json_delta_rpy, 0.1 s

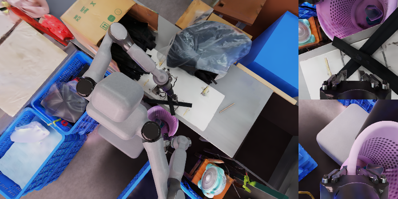R 5 -289 -93, -14 37 -92, 76 63 14, 14. L 285 -236 20, -7 -56 -83, 30 78 -55, 26. Camera -9 -201 1372, 14 10 -98, 56 -83 0

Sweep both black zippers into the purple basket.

{"right": {"grip": 0.00}, "left": {"position": {"x": -3.0, "y": 0.8, "z": -0.6}, "rotation": {"roll": -0.1, "pitch": 0.1, "yaw": -0.2}, "grip": 0.31}}
